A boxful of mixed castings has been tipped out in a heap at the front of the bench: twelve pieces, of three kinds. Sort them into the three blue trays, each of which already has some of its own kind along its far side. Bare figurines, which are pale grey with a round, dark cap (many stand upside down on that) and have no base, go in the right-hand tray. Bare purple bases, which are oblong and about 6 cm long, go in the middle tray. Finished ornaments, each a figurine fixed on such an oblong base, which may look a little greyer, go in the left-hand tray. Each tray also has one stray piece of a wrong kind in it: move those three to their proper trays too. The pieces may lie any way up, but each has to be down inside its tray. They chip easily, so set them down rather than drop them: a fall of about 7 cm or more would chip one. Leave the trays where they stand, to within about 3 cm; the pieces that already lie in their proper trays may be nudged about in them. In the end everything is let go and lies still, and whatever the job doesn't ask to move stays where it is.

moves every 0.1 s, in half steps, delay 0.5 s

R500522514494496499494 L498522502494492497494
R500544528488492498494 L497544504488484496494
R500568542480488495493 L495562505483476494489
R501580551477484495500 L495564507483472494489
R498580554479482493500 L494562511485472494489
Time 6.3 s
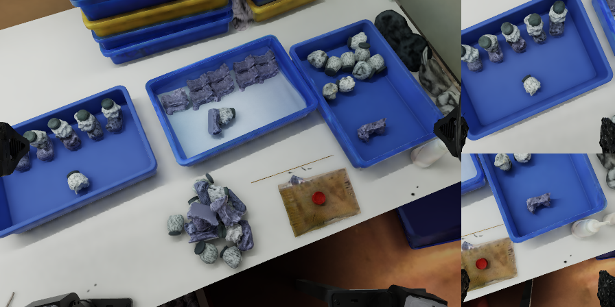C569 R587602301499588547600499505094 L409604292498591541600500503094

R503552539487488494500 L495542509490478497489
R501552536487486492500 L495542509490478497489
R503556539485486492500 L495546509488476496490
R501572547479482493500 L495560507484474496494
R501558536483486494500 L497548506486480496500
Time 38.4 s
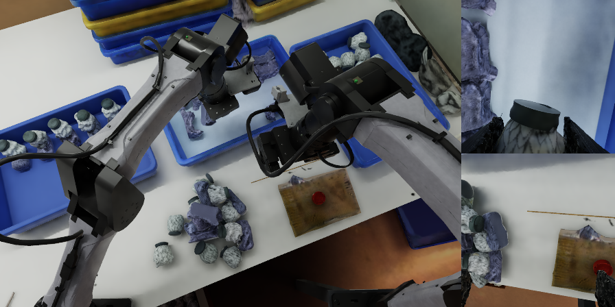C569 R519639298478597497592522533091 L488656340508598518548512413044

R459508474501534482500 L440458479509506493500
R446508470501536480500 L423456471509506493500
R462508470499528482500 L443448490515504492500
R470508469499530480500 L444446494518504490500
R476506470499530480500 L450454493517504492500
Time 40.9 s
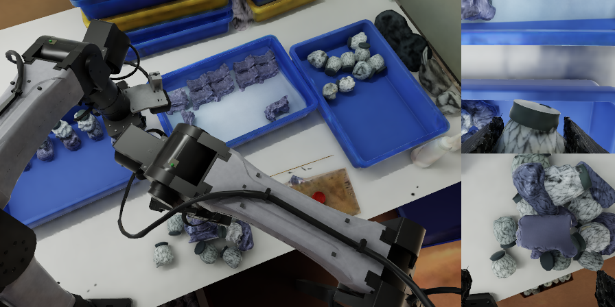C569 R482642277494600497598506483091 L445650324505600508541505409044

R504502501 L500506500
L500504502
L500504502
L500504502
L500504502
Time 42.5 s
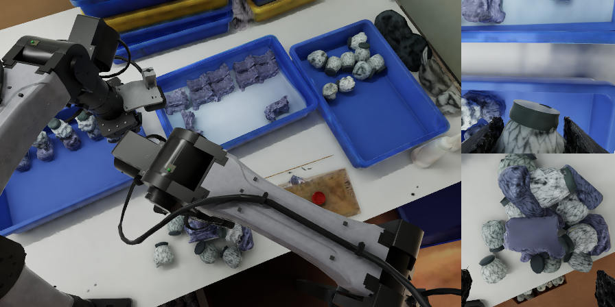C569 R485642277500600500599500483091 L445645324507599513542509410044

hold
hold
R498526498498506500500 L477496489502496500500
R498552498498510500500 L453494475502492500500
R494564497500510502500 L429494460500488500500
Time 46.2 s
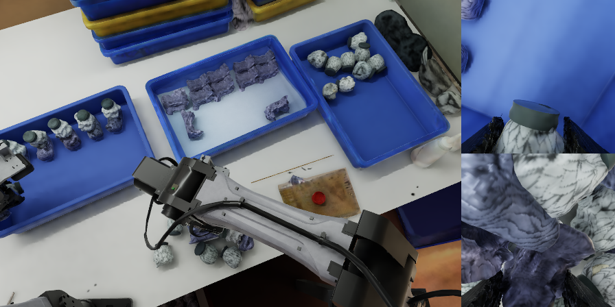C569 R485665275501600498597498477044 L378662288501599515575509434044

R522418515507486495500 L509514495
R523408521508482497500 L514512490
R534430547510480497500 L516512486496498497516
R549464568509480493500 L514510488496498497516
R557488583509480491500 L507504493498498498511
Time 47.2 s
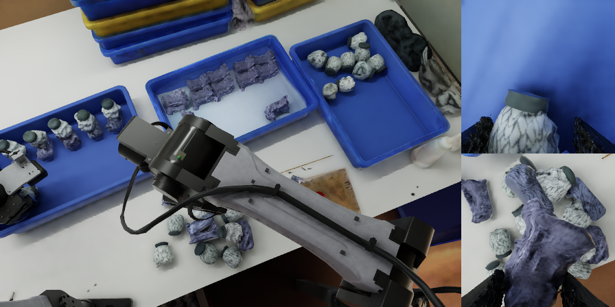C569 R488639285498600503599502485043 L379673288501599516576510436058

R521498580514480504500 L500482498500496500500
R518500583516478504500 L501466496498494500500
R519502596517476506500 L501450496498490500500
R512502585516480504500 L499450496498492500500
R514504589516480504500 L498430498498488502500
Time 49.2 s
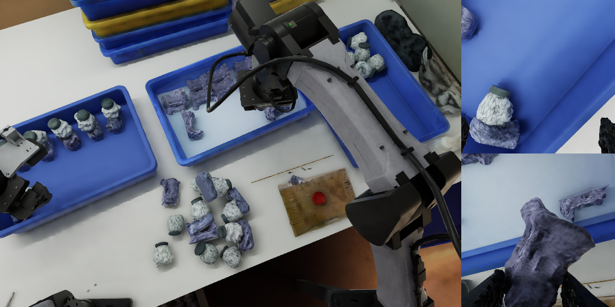C569 R514638334494598521598502519043 L398650289501599514589505454093

R488522512500494502500 L543492484491472507500
R488520512 L547492484491470507500
R490514511 L565490485491470507500
R490508511 L544490488493476507500
R493500509 L540488491495472509500
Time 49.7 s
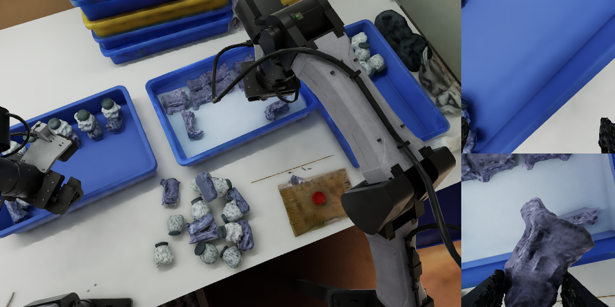C569 R515639338494597523597501522043 L414650288502599511592502462093

R495496507 L543486498497470510500
R497496506 L564484501497472510500
R500496502 L544484506497476508500
L539486508497472510500
L546488506497470510500
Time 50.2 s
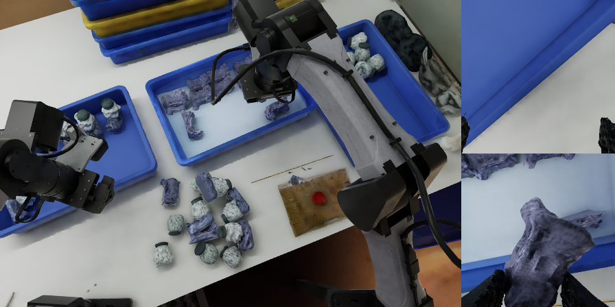C569 R514641339494597521597501524043 L426650286502600506597499474093

L564486507497472510500
L545488508497478510500
L541488510497474510500
L547488509497472510500
L566486507497472510500
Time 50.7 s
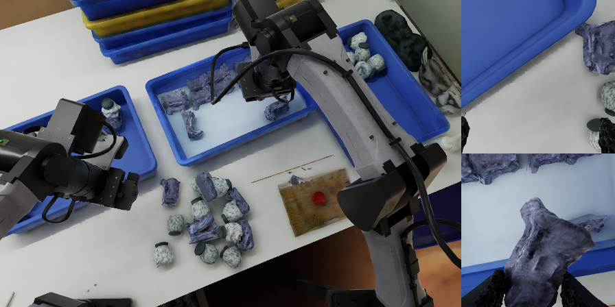C569 R513641340493597522597502525043 L440649285502600504599498485093

L546488506499480510500
L543490508499476510500
L548490507499474510500
L565490509497472510500
L548492507499480510500
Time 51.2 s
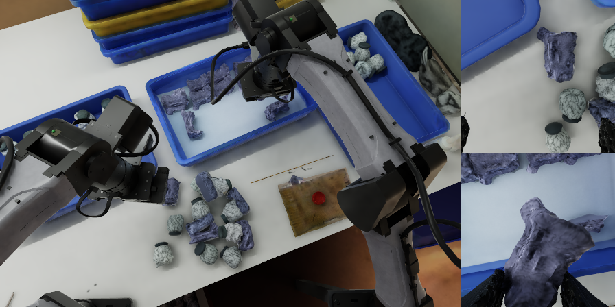C569 R513641340493597522597502525042 L455648285502600501600498495093

L544492506499478510500
L540492504497478510500
L548492507497480510500
L544496504497482510500
L528498502497486510500
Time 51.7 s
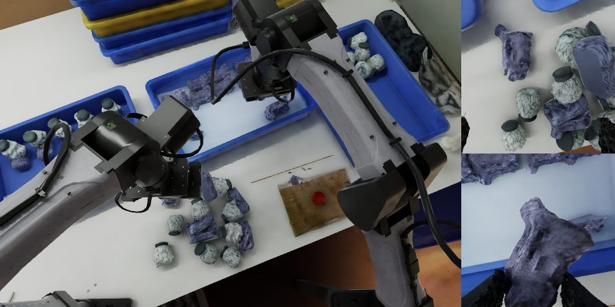C569 R513641340493597522597502524042 L468647285503600499600497505093

L518496503499486510500
L514496502499488510500
L514496502499490508500
L512498504499492510500
L508500503499494510500
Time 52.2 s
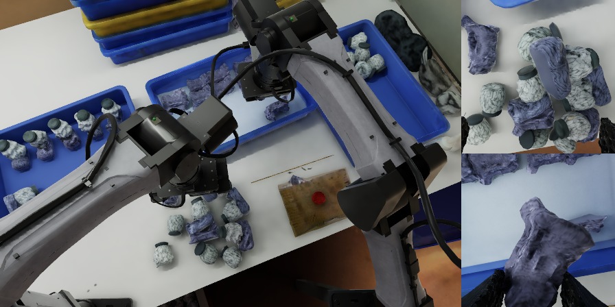C569 R513641340493597522597502524042 L480646286502600498599498517093

L510500503499496508500
L508500501497496508500
L506500503499496508500
L502500502499498508500
L498500500499498508500
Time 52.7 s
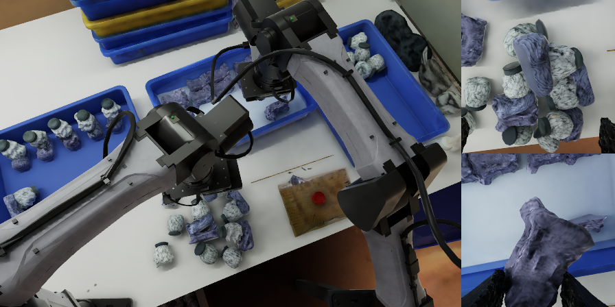C569 R513641340493597522597502524042 L484646286502600498597498522093

L496500501499500508500
L496500501499500508500
L495500503499500508500
L495500503499500508500
L494502501499500508500
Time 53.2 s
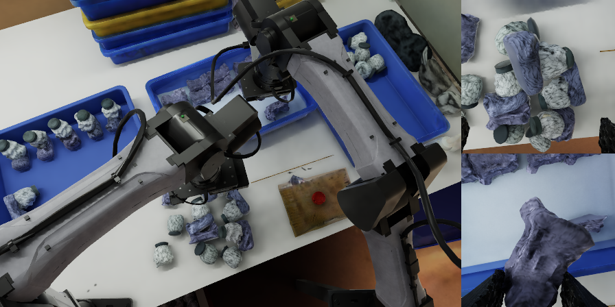C569 R513641340493597522597502524042 L486646285502600497597498524093

L492502499499500506500
L494500501
L495500503
L497500506
L497500504
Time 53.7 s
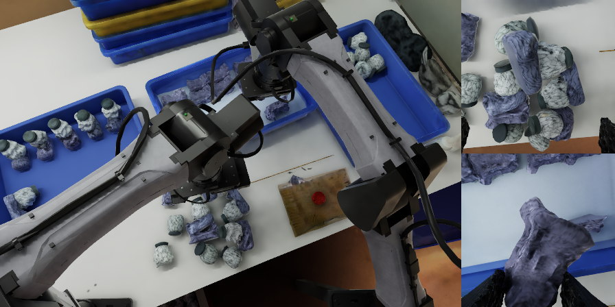C569 R513641340493597522597502524042 L487645286501600497597499525093

L497500504
L497500504
hold
hold
hold
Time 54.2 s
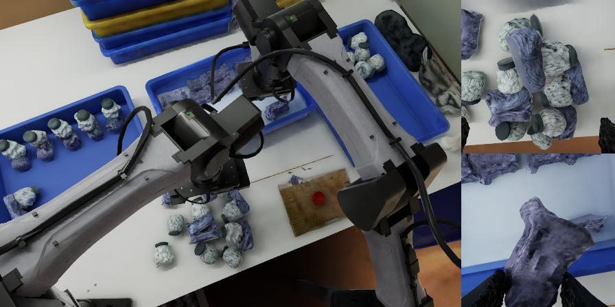C569 R513641340493597522597502524042 L486645285500600496597501525093

hold
L500504502500516500500
L499508504500532500500
L497510506500546500500
L497512506500554500500
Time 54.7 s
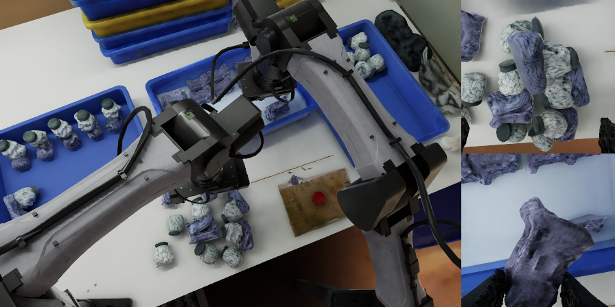C569 R513641340493597522597502524042 L486645285499600496597502525093

L497514506500558500500
L499518508500558500500
L497520508500560500500
L497522510500560500500
L496524512500560498500
L496524512500560498500
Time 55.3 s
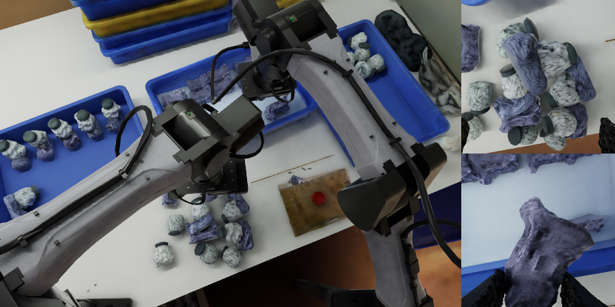C569 R513641340493597522597502524042 L486646286498600496600502503093

L496526512500558498500
L496526512500560498500
R500500514503514508500 L498526512500560498500
R500502528506528515500 L498526512500560498500
R498500544509542521500 L498526512500558498500
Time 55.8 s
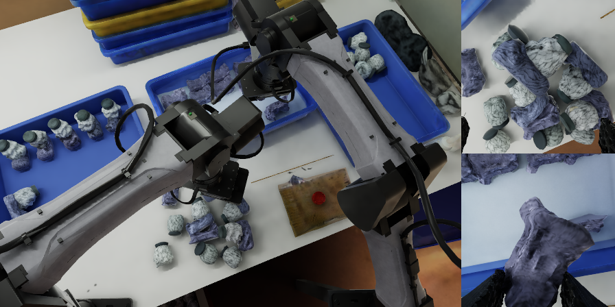C569 R513641340493597522597502524042 L485647287496600497595502469093

R494494558511550526500 L496526512500558498500
R489492563512554530500 L498526512501560496500
R485498565510556530500 L498526512501560496500
R483518564506556529500 L498526512501558496500
R483536562502556529500 L501526510501558496500
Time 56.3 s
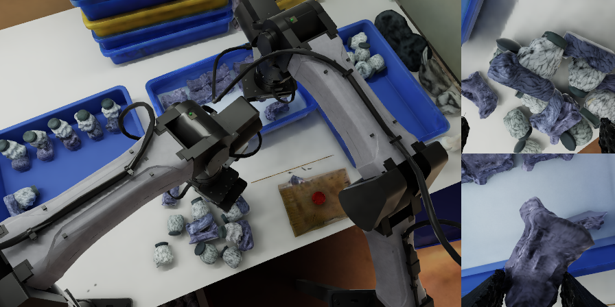C569 R515643341493597522599504516042 L485649289495600498579502439093

R484560556496556526500 L499542510500542498500
R485574552492556525500 L498556512500528498500
R486582544489556523500 L499566510498514498500
R487586537487556520504 L502564512501508496500
R488592527483558520500 L504558513503506494500
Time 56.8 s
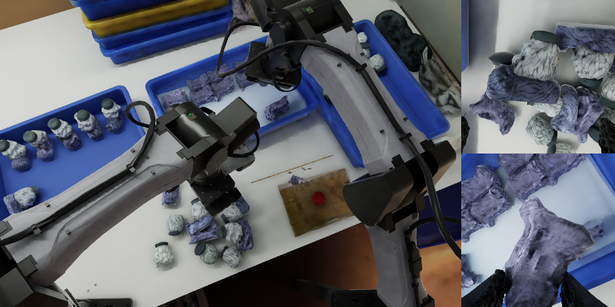C569 R516639349486594531597519484042 L485651290495600499555502416093

R489596521483558518500 L507556511503504492500
R490598517483558518500 L507542511503504492494
R492596517483558518500 L507528511503504494494
R490600517482548512500 L507516509501502494489
R489604519481536505500 L503512507501502494489
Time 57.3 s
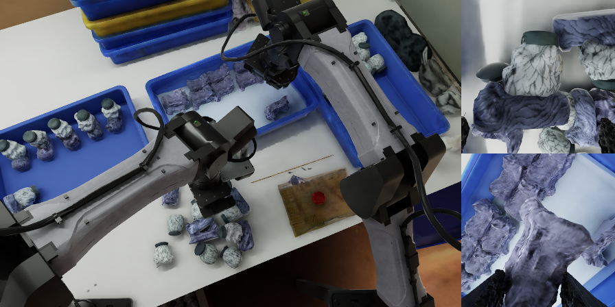C569 R516645353484593532583530453042 L484661290493600498546502411093

R492604517484522500500 L501510506501502494489
R495594509484514498500 L501510506501502494489
R500566502488508496500 L502508502499502496489
R497544504492504499500 L502504500499502496489
R497534504494504499517 L502478498498502498489
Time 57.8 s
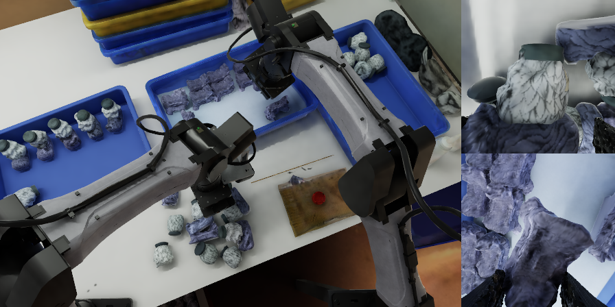C569 R516655353486595528564530430042 L484664291494600499545502411082

R498536502494502499517 L503454496498500498489
R500540500492502497511 L503424494498500498489
R500542498492502497500 L503398496498498498489
R502540498492502497500 L501412494498498498494
R503504492496496497500 L486394486496496499494
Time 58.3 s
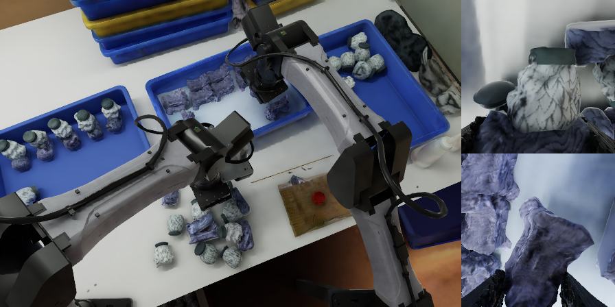C569 R515663355487596525560528425047 L484666292495600500545503411060

R503464490502488498500 L472376482496492501494
R500426486506480499505 L446384484496490499504
R499398482512472502505 L421406487498488498500
R495374477516470502500 L398436479494488501500
R482382453510468499500 L394456479494492501500
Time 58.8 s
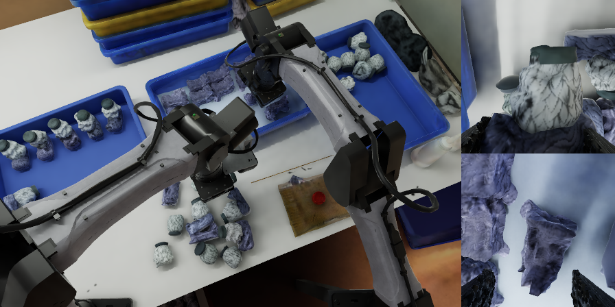C569 R515668355488597522559525424057 L486656294495600501545503411057

R471396433505466497500 L400472480494494499500
R461418418497466493500 L404478480496496499500
R463438430497470493500 L436476483
R460446426499470494500 L439476485501500496500
R462452424499472494500 L433478488503500496500
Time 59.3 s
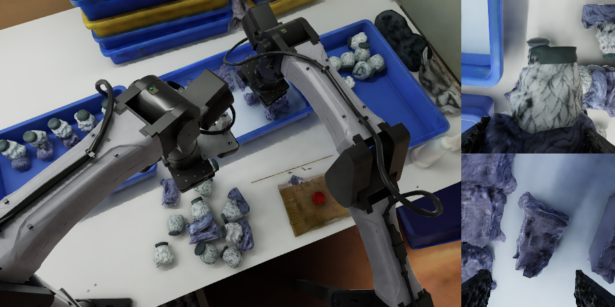C569 R515662353487597522566525429062 L475643296496600501551503414057

R460454412497470493500 L417480490503498496500
R469450433501476496500 L438476495505498495500
R468452429504474499500 L442478498505500493500
R470454425504474499500 L440480498507500495500
R463456418506470499500 L426484498505498495500
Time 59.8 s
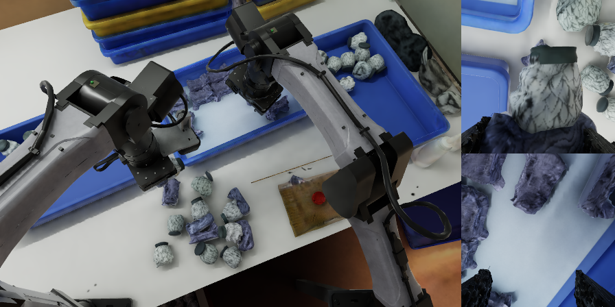C569 R508656340488598514578518440062 L456643295493600497555501417057

R463450448512476504500 L444480498507498495500
R457454445512474504500 L445480500507500495500
R458456442512474504500 L441482500507502495500
R455460429510470501500 L425484500507500495500
R465458447510476503500 L444482498507498495500
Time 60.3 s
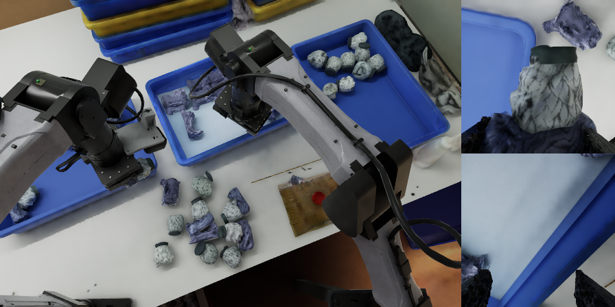C569 R503655325492600506586510451062 L440644296494600495560500420057

R461456444512474504500 L446480498507500497500
R464458440510474503500 L443480500508502497500
R462460428510472501500 L429482502508500497500
R469458445510478503500 L443482500507498497500
R468460439510476501500 L460482500507502497500
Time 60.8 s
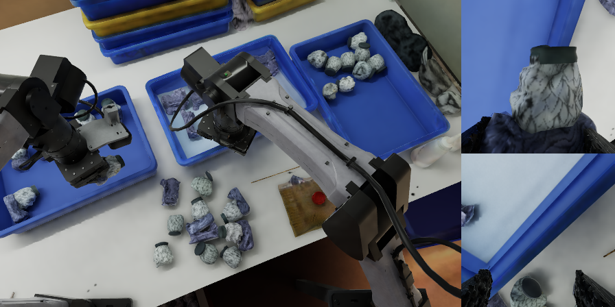C569 R493654312493600504593508464062 L424644297495600495564500423057

R470460437508474501500 L467484501507504497500
R468460427508472499500 L463484503507502497500
R480460443508476501500 L471484504506500499500
R479460436506476499500 L489484507504502499500
R479462432506474499500 L503484507504504499500
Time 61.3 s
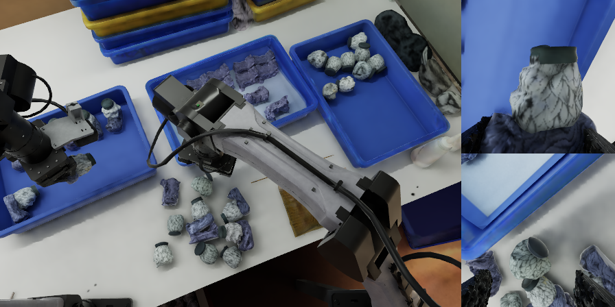C569 R485654301493600503597507477062 L412644297495600496566500425057

R474460424505472497500 L505484507504502499500
R482460441506476499500 L505484507
R476462438506476499500 L505484507
R477474436505474495500 L505484507
R472476427503472494500 L506488503
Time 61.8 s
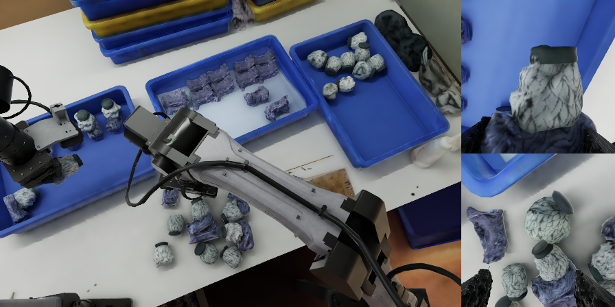C569 R478654289494600501599506489062 L406644297495600496566500425057

R480486445503478494500 L504494499
R486508439502476488500 L505498495
R488516442500478488500 L505498495
R484514445502476488500 L505498495
R485510449501478490500 L505498495
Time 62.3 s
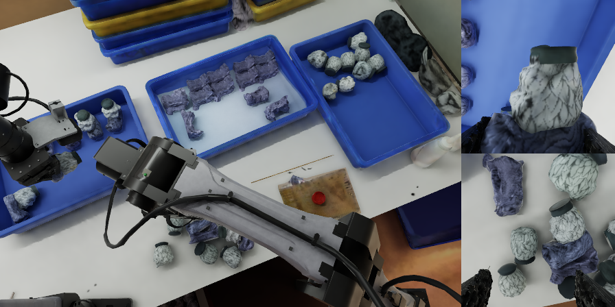C569 R470649277492600501600508503062 L406643298495600499566502425057

R490506456503480492500 L505498497
R499508465503484492500
R502508474503486492500
R501510480503486492500
R499512480503486494500
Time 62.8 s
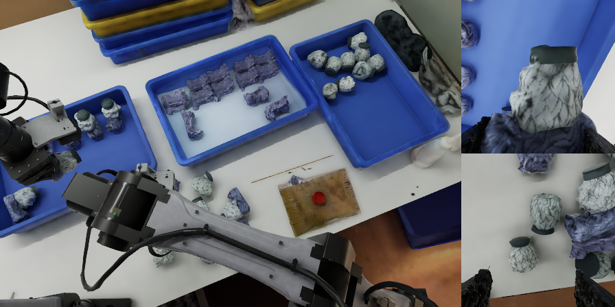C569 R464651265495600499599505515062 L406642298496600498566501425057

R499510480503488494500
R499508480503488494500
R499510480503488494500
R500510484503488494500
R504504486503490496500
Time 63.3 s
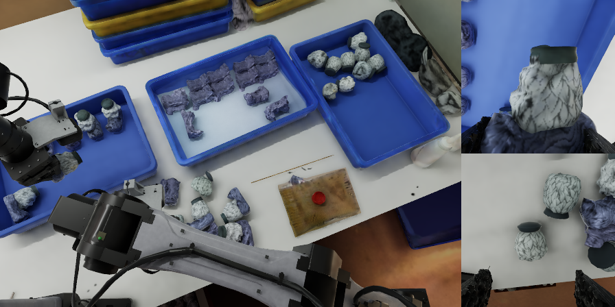C569 R462653261496600498598504520062 L407642298496600498566501425057

R503500490503490496500
R505500493503492496500
R505498493503492496500
R505500493503492496500
R505500493503494496500
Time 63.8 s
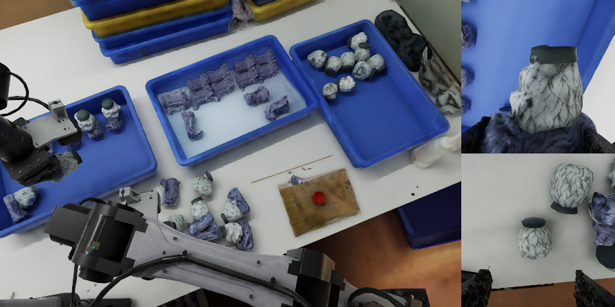C569 R461655258498600498597503523062 L407642298496600498566501425057

R505500497503496496500
R504500501
R503500505
R503500505
hold
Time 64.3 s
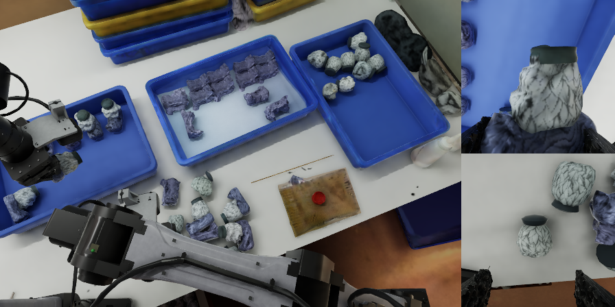C569 R461655258498600498597502525062 L407642298496600498566501425057

hold
hold
hold
R498526498
R497550493
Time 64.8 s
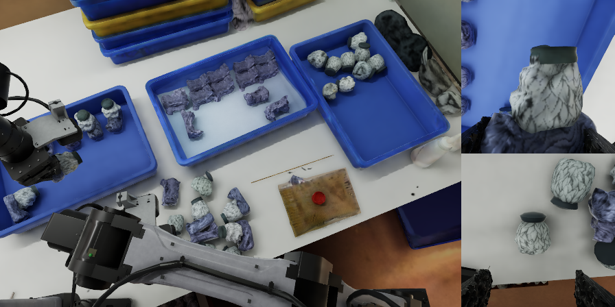C569 R461655257499600499596501526062 L407642298496600498566501425057

R493576491500502498500 L478500501502492500500
R481576493501502506500 L456502500502484500500
R470544496504502515500 L457502502502486500500
R472534500504502515500 L437508503500478500500
R473522502504502515500 L426516506500474500500
R479518503502504512500 L419524505498472500500
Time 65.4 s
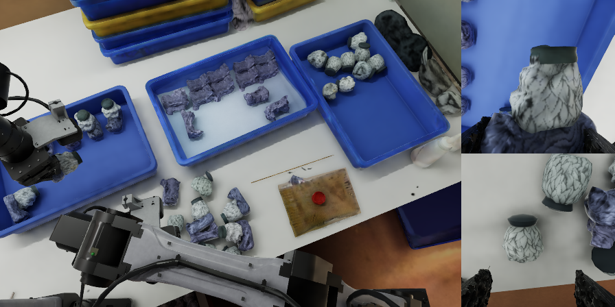C569 R465663256507600497596494527062 L407642298496600498566501425057

R482518501503504510500 L428554506496470497500
R484520502503504510500 L444580510496470497500
R484520502501504510500 L456590514498470498500
R486514500501504508494 L470608510496468497500
R484504500501502510494 L480616509498464498500
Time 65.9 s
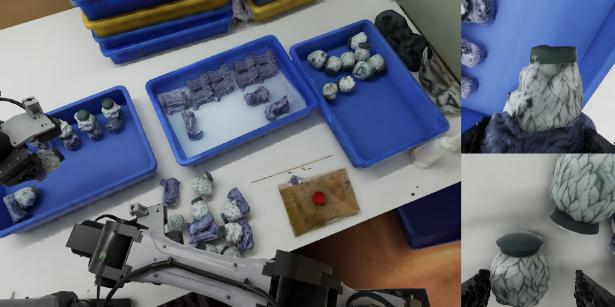C569 R463672256506600498596495528062 L397641297496600499575503434057

R486500500501504508489 L486608510500466500500
R490500499501504506489 L488600510500474500500
R492498499501502506489 L486596512502482500500
R492498499501504506489 L486586510500488500500
R494498499501504504489 L489578505498492500500
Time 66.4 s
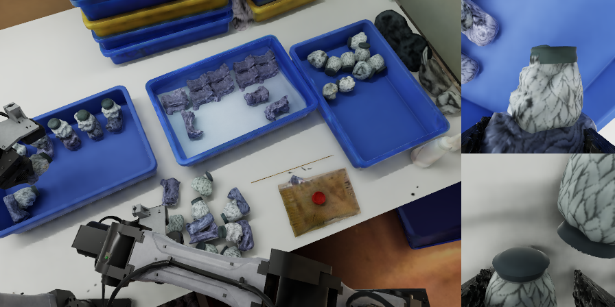C569 R463676256504600498596496527058 L388651296497600498586501448057

R496498499499502504489 L490558503498494500500
R496498499499502504494 L490546499
R496472499499500504494 L493538495498496500528
R496448499500500502494 L493538491496496499528
R496420499500500502504 L495536489494496497518
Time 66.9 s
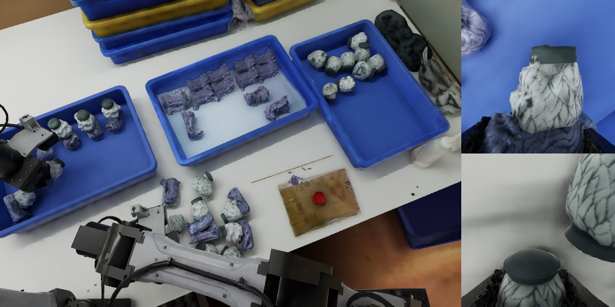C569 R462677256503600499596498527043 L388665297497600498591502458057

R496392499 L496534487494496497500
R504410499 L495530489494496497500
R535410509497498493500 L499494494496492499500
R562408521498496488500 L501458494496488497500
R580416538497496490500 L511428491496482497494
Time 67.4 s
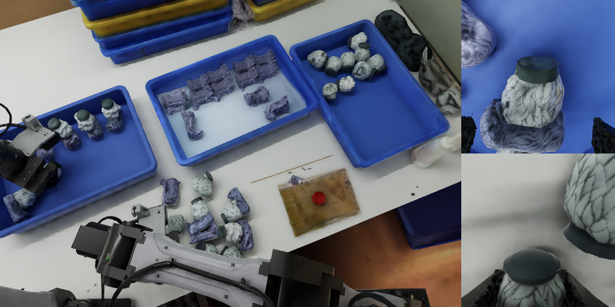C569 R461674256501600499597499526043 L387667299496600500591503458084

R585422554498494498500 L519404493496480499494
R594434564500494500500 L528392490498478500489
R566448550499492504500 L526408486498484500489
R548460547503490508500 L551430479498484500489
R546468547503488508500 L575452472496482497494
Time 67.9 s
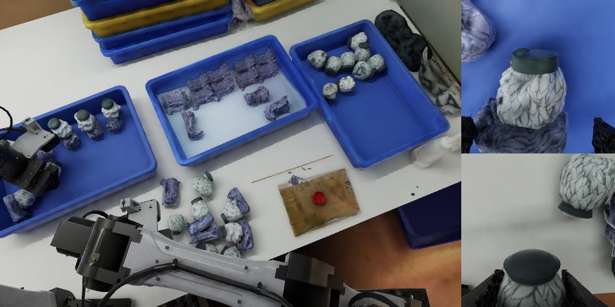C569 R461662257501600499596500526043 L386668298497600498593502462083

R561470553501490506500 L593460469498480498500
R544462549503492508500 L575470468498482498500
R545460555505492511500 L573476466496480497500
R547462551505490511500 L577484468496478499500
R561466555503488508500 L590488466496476499500
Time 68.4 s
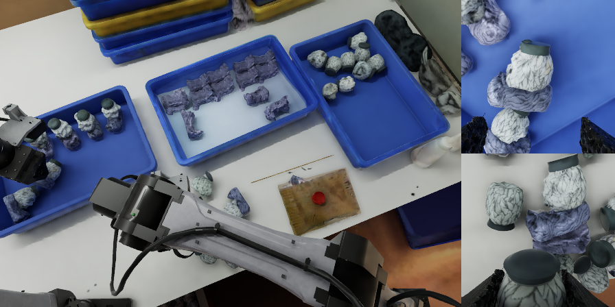C569 R478656267505600497596496527043 L391655298497600498597502474065

R548466547503490508500 L575486470498480500500
R549466551505490509500 L569482471500476500500
R552466550503488508500 L571484472500474500500
R563466553503488507500 L583486467500474500500
R550466547503490508500 L571486472500480500500
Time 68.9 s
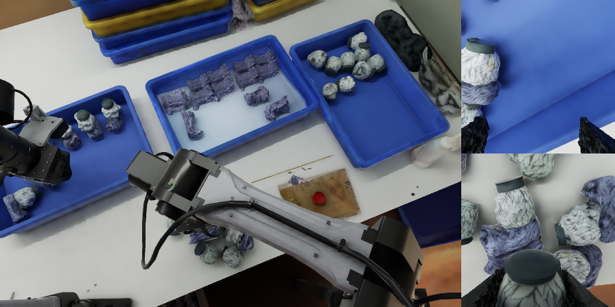C569 R490655276505600497596496528043 L407653295498600497599502483065

R552468546505490509500 L567484471500476500500
R552468546505488507500 L569486471500474500500
R561468551503488507500 L579486469498474502500
R550468547505490507500 L565486471498480502500
R554470546503490507500 L562486472500476502500
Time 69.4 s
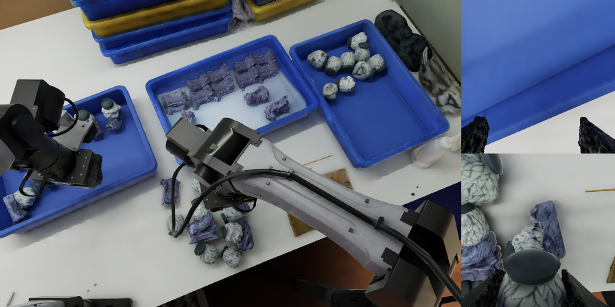C569 R501654286504600497596497528043 L423653292498600497600501492065

R556470544503488505500 L564486473500474502500
R565468552505488505500 L577486472500472502500
R555468542505490505500 L562486476500478502500
R557468542505488505500 L561486482500476502500
R558468545503488505500 L567486485500474502500
